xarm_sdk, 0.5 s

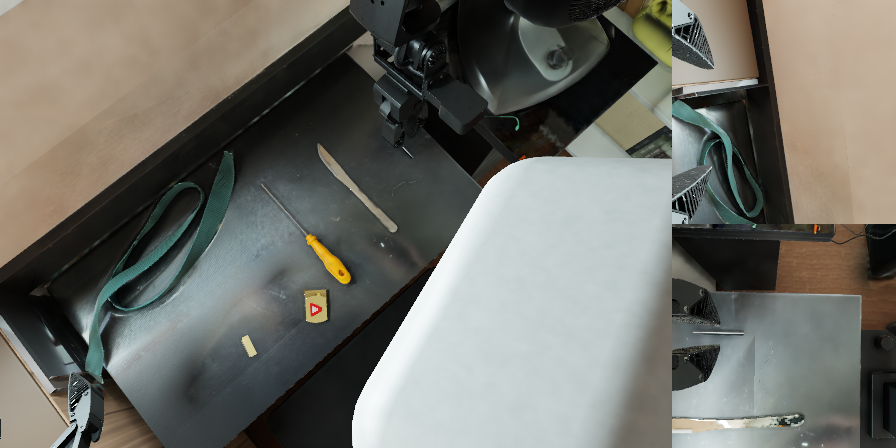R 358 -267 48, -17 1 -99, 0 100 1, 18. L 373 350 223, 78 -18 -60, -23 -97 0, 92. Camera 166 58 877, 18 -16 -97, -66 -75 0
right.set_servo_cartesian([358.2, -266.7, 48.1, 179.5, -9.9, -179.8])
right.set_gripper_position(168)
left.set_servo_cartesian([372.9, 350.2, 223.4, -179.7, -53.4, -13.6])
left.set_gripper_position(850)

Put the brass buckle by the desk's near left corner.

right.set_servo_cartesian([358.5, -268.8, 54.1, 179.8, -10.0, -179.8])
right.set_gripper_position(174)
